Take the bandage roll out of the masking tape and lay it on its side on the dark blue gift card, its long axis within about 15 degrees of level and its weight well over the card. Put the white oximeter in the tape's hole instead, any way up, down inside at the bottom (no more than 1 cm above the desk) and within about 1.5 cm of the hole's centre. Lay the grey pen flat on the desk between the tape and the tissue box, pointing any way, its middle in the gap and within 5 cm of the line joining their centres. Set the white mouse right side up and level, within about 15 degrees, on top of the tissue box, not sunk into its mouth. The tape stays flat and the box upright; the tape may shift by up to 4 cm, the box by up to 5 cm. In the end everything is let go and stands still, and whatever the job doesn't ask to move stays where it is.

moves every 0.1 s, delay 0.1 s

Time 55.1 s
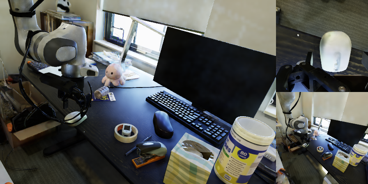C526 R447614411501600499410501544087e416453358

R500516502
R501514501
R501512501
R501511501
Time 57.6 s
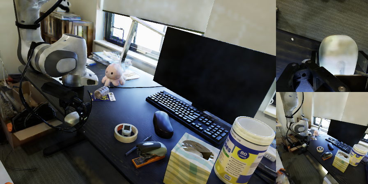C526 R447621411500600500410500543065e419458365

R500499500500500500460
R500500500500500500460
R500500500500500500460
R500500500500500500460
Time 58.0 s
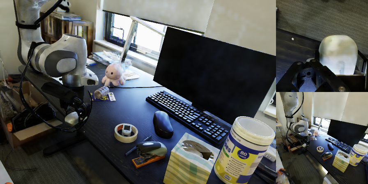C526 R447621411500600500410500543063e419458364

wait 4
R506486496
R513472492
R524467486500501500490
R531465478
R535467471499502501490
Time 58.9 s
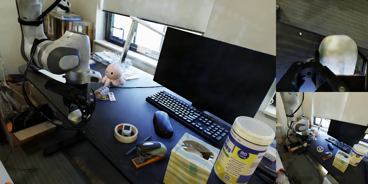C526 R453616411501600501410500545063e420455360

R526475473
R526478473
R526479473
R530479472498501501490
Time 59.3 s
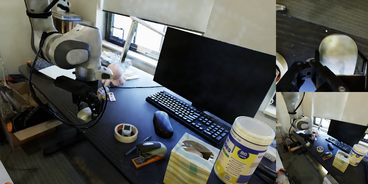C526 R463609404501600502411500546063e421452352

R524482477
R526481477
R528481478498501501490
R533480476
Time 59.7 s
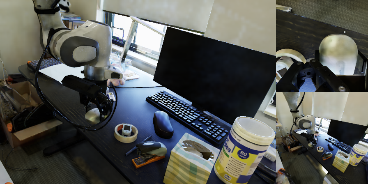C526 R472605398501600501412500548063e422450348

R527483480
R529483479498501501490
R530482479
R535481477499501502490
